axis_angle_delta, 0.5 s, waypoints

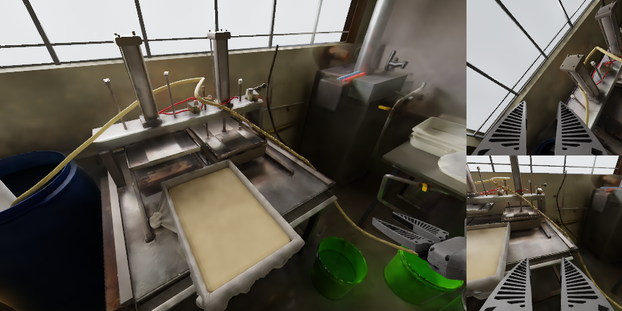R 360 -396 268, 87 23 -43, 26 -97 0, 59. L 652 558 808, 86 20 -47, -17 -76 -63, 59. Base. Camera 53 25 712, 81 0 -59, 0 -100 0

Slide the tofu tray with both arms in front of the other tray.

right position: 0.0 0.0 0.0; gripper: 6.0
left position: -2.0 2.6 -4.5; rotation: -0.67 0.66 0.33 6.7; gripper: 6.0
base: 0.0 0.0 0.0
